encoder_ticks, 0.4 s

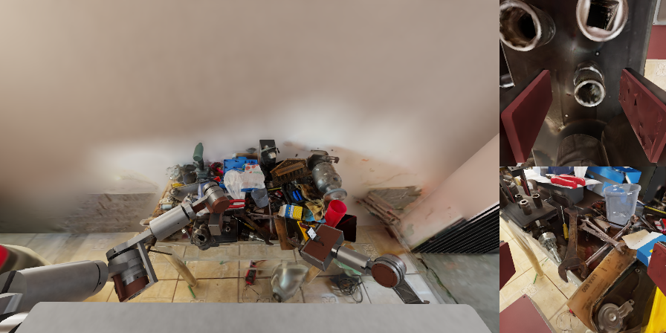R joints 92 -61 -108 -107 57 41 -34, 394 -188 197, 63 63 -46, 71 -70 1, 84. L joints -116 -95 145 -78 -18 96 34, 479 155 78, 0 0 -100, -100 -2 0, 42. Torso joints 364. Base. Camera 61 0 881, 73 1 -68, 1 -100 -1
3089,1349,818,836,2700,2512,1662,84,732,971,3700,1165,1839,3140,2433,42,364,0,0,2048

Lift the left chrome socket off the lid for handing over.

3089,1349,818,836,2700,2512,1662,84,734,971,3701,1176,1841,3129,2435,4,364,0,0,2048
